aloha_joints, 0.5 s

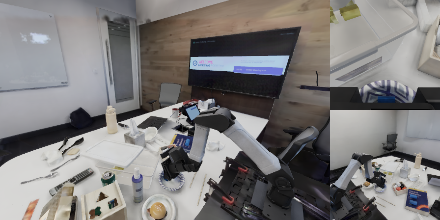R joints 10 144 58 45 8 7, 463 65 23, 77 -1 -64, -1 -100 0, 25. Camera 87 534 648, 62 -71 -34, -75 -66 3
[0.182, 2.514, 1.013, 0.793, 0.147, 0.125, 0.34]

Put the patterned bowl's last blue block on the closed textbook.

[0.199, 2.360, 0.961, 0.705, 0.172, 0.142, 0.00]
